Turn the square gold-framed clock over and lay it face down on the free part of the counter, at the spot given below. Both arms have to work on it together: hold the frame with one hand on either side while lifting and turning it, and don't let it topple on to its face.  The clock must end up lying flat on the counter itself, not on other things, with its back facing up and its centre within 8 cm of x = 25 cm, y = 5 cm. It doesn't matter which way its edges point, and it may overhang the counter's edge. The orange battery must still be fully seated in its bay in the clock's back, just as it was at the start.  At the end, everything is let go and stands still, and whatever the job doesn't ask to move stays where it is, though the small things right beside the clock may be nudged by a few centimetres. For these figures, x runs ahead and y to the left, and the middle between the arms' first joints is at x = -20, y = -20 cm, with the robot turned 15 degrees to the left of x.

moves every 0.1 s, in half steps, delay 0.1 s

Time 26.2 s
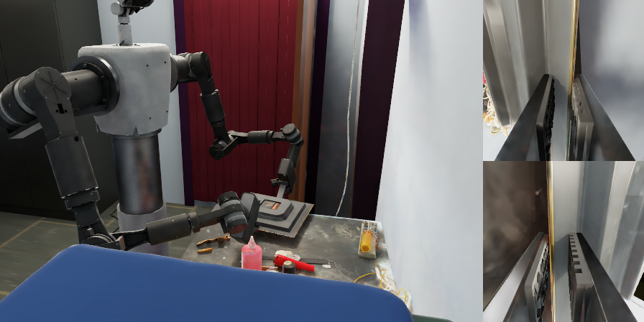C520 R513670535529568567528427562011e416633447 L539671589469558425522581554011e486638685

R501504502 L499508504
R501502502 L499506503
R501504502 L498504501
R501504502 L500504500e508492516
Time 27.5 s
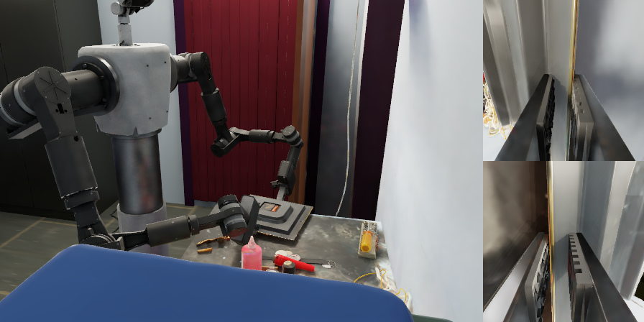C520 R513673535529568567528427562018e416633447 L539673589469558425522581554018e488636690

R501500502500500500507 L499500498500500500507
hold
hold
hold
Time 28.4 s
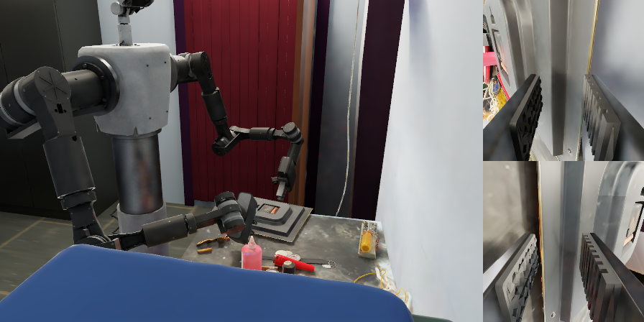C520 R510668532529568568527426562026e415632442 L540669593468557425522582553026e489634693

R483440453 L522438543e524472538
R489444464 L518442532e522474532
R495454474 L513452525
R499474485 L507474512
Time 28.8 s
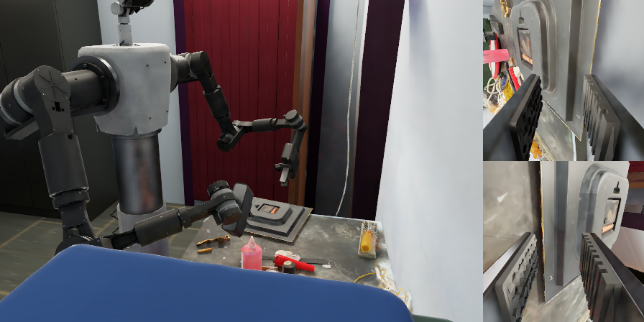C520 R507655524529568568527426562026e414628434 L543656601468557425522582553026e493630699

R502494493 L504494505
hold
hold
hold
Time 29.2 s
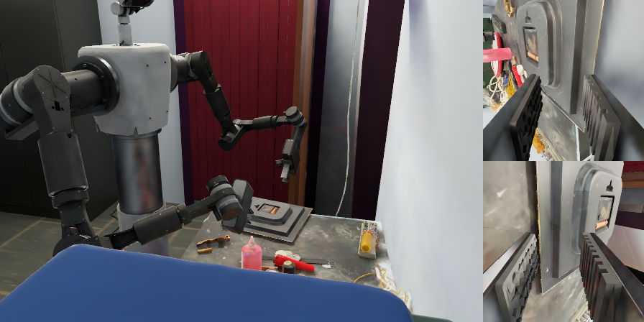C520 R507654523529568568526426562026e414627433 L544655602469558425522582553026e494629700

hold
hold
hold
hold
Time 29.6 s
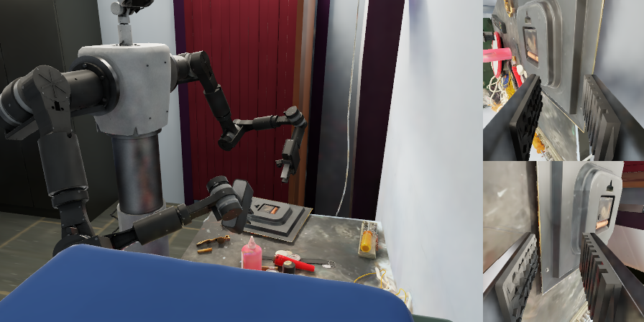C520 R507654523529568568526426562026e414627433 L544655602469558425522582553026e494629700

hold
hold
hold
hold
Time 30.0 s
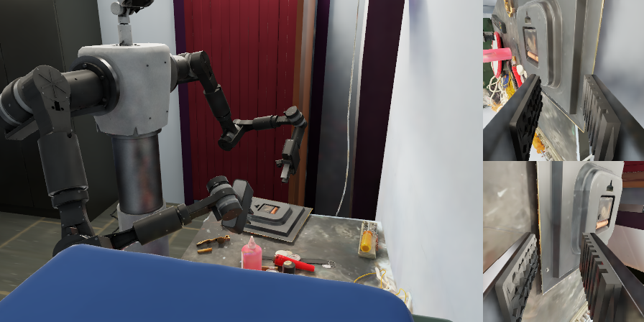C520 R507654523529568568526426562026e414627433 L544655602469558425522582553026e494629700

hold
hold
hold
hold
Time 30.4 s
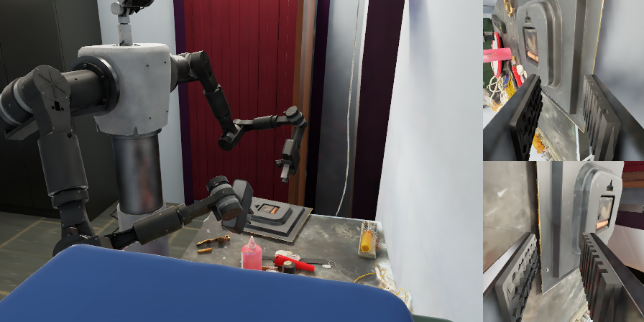C520 R507654523529568568526426562026e414627433 L544655602469558425522582553026e494629700

done
